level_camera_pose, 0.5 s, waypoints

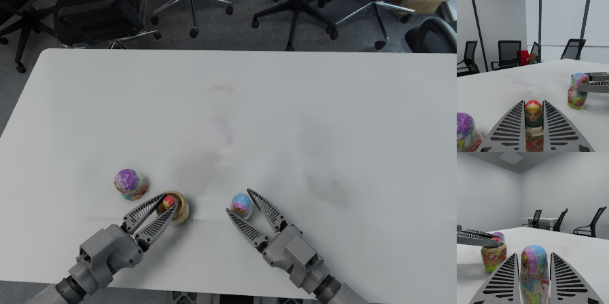R 9 658 179, -67 10 73, 74 0 68, 62. L -173 658 180, 61 26 75, 78 0 -63, 33. Camera 745, -3 90 44, 100 3 0
R502664295433510573574500568062 L457664295561526575578500437033

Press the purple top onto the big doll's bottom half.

R505665291434514573574500567100 L451653295561521576578500437085
